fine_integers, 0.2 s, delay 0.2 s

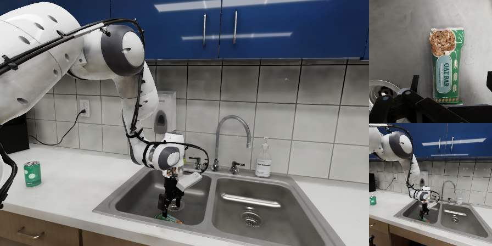R 577 -135 -70, -4 0 -100, -94 34 3, 87. Camera -101 -347 432, 96 24 -15, 25 -97 3
57687,-13458,-6984,17872,-25441,-305,8740

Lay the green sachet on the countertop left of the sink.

57777,-13272,-8559,17832,-25508,-311,8740
